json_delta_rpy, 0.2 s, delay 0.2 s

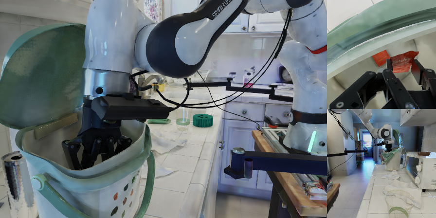R 607 489 119, 11 15 -98, 63 76 19, 35. Camera 435 889 374, 10 -96 -25, -99 -10 0

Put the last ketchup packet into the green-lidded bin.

{"arm": {"position": {"x": 1.0, "y": 0.8, "z": -6.4}, "grip": 0.00}}
